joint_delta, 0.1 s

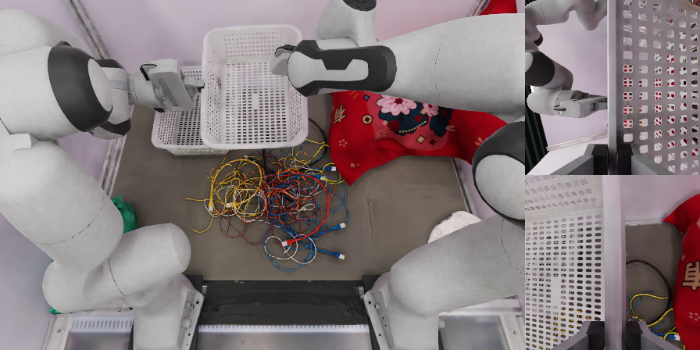R joints 23 -8 3 -136 14 147 58, 481 -59 326, 24 25 -94, 9 -97 -24, 14. L joints 20 10 -5 -133 -79 82 -68, 473 209 317, 2 -100 1, 24 0 -97, 6. Camera -159 29 961, 49 2 -87, 0 -100 -3

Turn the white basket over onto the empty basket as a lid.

R500501501501500500501515 L499501501501499500500494
